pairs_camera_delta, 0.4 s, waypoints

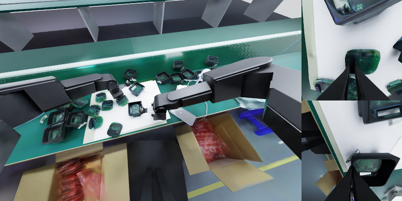R 45 96 524, 0 50 87, -1 -87 50, 2. L -225 -22 610, 0 49 87, 57 71 -40, 13. Base. Camera 551, 0 -49 -87

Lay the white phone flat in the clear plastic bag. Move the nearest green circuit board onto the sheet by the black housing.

R: position x=+0 y=+0 z=+1 rotation rx=+0.2 ry=-0.6 rz=+0.4 grip=+70 | L: position x=+0 y=+0 z=+0 rotation rx=+0.0 ry=+0.1 rz=+0.0 grip=+56 | base forward=+0 left=+0 turn_left=+0.0
